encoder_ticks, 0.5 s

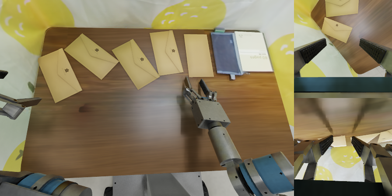R joints 98 -95 -127 -94 -39 62 -125, 476 -118 27, 83 -7 -55, 15 98 11, 55. L joints 45 108 -90 -114 24 139 53, 416 400 174, 32 -1 -95, -64 -74 -21, 93. Camera 283 108 529, 25 -7 -96, -6 -100 6
3166,965,604,979,1606,2752,629,55,2561,3273,1020,750,2319,3631,2654,93

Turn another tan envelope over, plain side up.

3174,869,621,1058,1433,2694,1300,57,2561,3273,1020,750,2319,3631,2654,93
